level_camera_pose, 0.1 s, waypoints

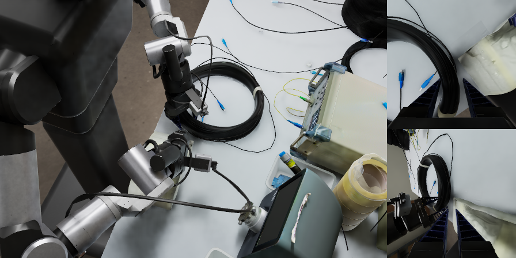R -25 915 523, 35 69 63, -16 71 -69, 20. L -22 979 649, 19 94 -28, -80 -1 -60, 58. Camera 1004, 0 84 54, 100 0 0
R494729381535569563484571431020 L494745412519594472420499440058

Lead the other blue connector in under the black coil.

R494729381534570563484570431020 L495739412518594471420497440060
